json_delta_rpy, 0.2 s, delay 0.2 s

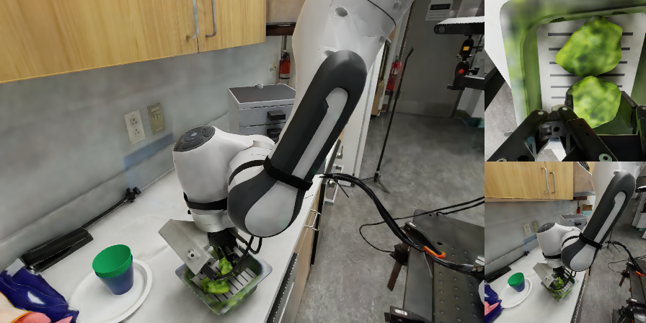R 515 209 60, -1 -17 -98, 98 -20 2, 51. Camera 241 512 545, 53 -70 -47, -80 -59 -3

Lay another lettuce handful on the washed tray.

{"arm": {"position": {"x": 3.4, "y": -7.9, "z": 19.3}, "rotation": {"roll": 0.0, "pitch": 0.4, "yaw": 0.1}, "grip": 0.57}}
